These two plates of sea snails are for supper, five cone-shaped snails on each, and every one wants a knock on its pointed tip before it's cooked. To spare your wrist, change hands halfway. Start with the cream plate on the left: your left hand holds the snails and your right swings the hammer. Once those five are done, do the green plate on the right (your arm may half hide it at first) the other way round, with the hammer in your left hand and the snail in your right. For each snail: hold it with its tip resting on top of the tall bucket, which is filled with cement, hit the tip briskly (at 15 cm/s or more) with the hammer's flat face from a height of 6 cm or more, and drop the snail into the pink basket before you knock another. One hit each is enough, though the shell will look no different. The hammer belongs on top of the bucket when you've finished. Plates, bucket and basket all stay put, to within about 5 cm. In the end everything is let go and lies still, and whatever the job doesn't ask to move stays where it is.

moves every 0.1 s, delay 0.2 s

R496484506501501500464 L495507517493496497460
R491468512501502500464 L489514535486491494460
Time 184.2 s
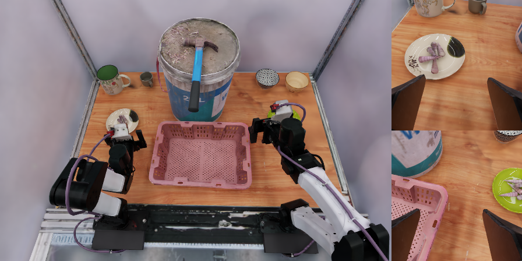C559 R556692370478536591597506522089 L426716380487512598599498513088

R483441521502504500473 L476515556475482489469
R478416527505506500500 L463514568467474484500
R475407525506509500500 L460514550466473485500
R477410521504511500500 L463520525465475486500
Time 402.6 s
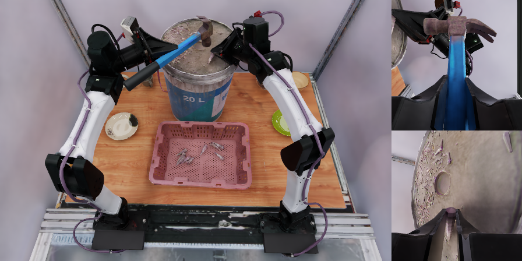C559 R514644416455536581565576502014 L485618390589490544499402479025

R500496501 L500499488
R500496501 L500499489
R500496501 L500498492
R500496501 L501499497
R500496501 L501502500
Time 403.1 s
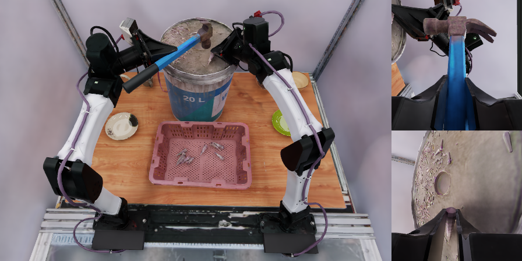C559 R514644416455536581565576502014 L485618387589489544499402478025

R500496501 L501503502
R500496501 L501503503
R500496501 L501502502
R500496501 L501502502
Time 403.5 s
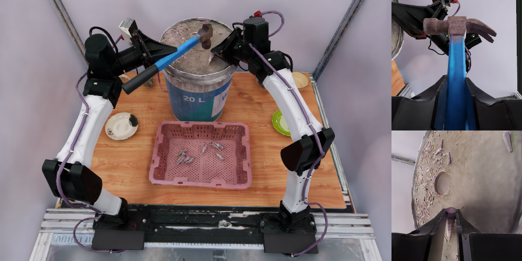C559 R514644416454536581565576502014 L485618386589489544499402478025

R500497501 L501502502
R499497501 L501502502
R499497501 L500502502
R499497501 L500502502
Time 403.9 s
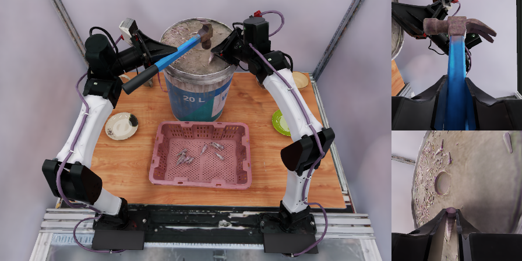C559 R514644416454536581565576503014 L485618386589489544499402478025

R499497501 L500500500
R499497500 L500498499501501499490
R499498500 L500498499
R499498501
R499498500 L501524504493500501490
L503549509485500502490
L505581516476501504490
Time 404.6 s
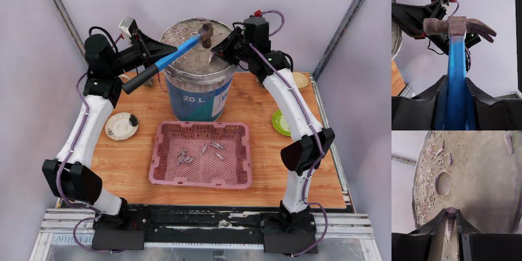C559 R514643416454536581565576503014 L485617386589488543498403476025

L506597518470501505490
L504569513478500504490
L502543509485500502490
L500505502493499501490
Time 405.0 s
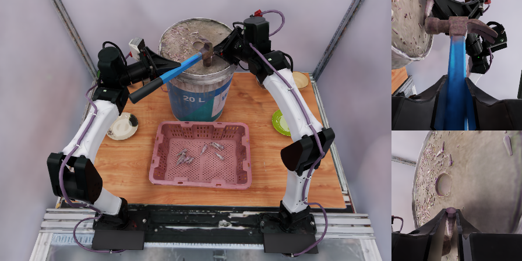C559 R514643417455535582565576503014 L486636389590496543501401490025

L498468494502499499490
L488450495507496499490
L478432496512493498490
R500485500504500502490 L479442497512493498490
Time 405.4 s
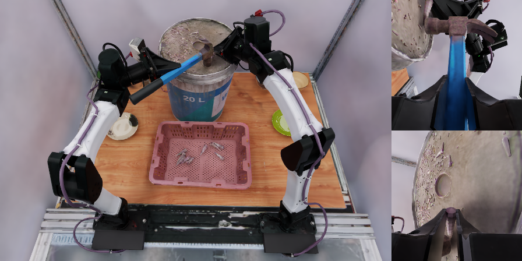C559 R514643417455535582564576503014 L486633389590496543500401489025

R500470501507500504490 L483460497508494498490
R506448490513499503490 L489479497503496499490
R511432480517498501490 L494486496
R521441460517496494490 L494486496
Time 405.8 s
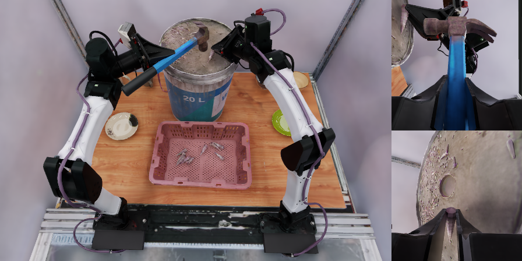C559 R514636416454529584562578507014 L483622389588490545499402479025

R531448443516494487490 L494486496
R534471427514492478490 L500488506509493505490
R533493422511491471490 L506490515517487510490
R515541438503490465490 L514497529528480520490
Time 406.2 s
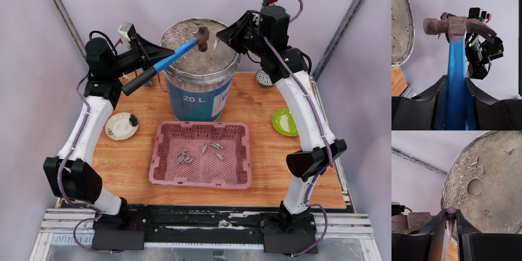C559 R520616402451515586563573524014 L483622389588491546500402480025

R497578458496489461490 L521509542535475528490
R480607477489489460490 L523522549536473537490
R474619488486490461490 L520533556535471543490
R480615488487491462490 L512539556533470548490
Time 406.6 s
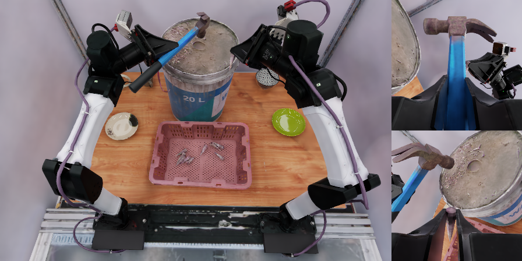C559 R522623382446523581577553536014 L488618394581490558523414454025

R486604483490491464490 L506537552533470552490
R492596477493490465490 L501530543532474554490
R496593472494489465490 L498522535531478556490
R501592470496489467490 L496520526525484549490
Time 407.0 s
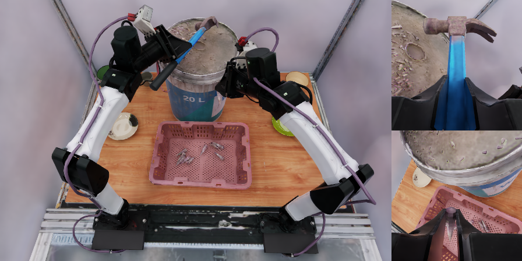C559 R514654377449550570586533540014 L492630408565506576567449446025

R504588471498489468490 L495522520519489542490
R507584480500491475490 L495526514511494530490
R507578489502494482490 L498529512505497520490
R507563497504497489490 L502527509502499512490
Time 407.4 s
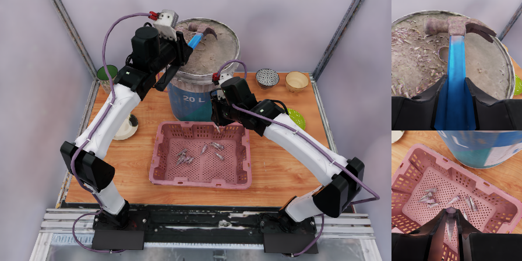C559 R512682366457569559586512549014 L491637412550517585586491451025

R506547501505499493490 L506529507500501508490
R502522504506499497490 L509525506500502506490
R500508505506499498490 L510517505501503504490
R501502503504499498519 L511510504502503502490
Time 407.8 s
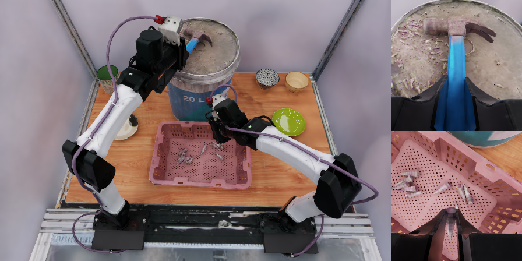C559 R514700365461572557586506551014 L488643413546523586588498453025

R503503501503499496519 L511510504502503502490
R505506498501499495518 L511510504502503502490
R506508498501499494500 L511510504502503502490
R506508497500499495500 L510510504501503501490
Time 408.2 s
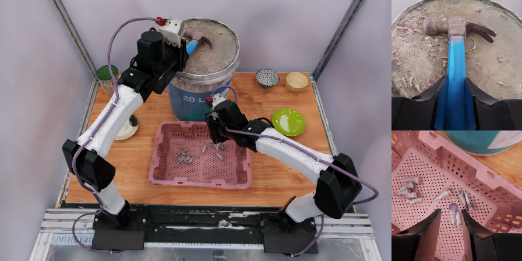C559 R512698366459569560586506551031 L488643413546523586588499453025

R505508497500499496500 L508508504
R503505498 L506508503
R512489496503502502500 L505507502499502500529
R520473495506504506500 L503506500498502500529
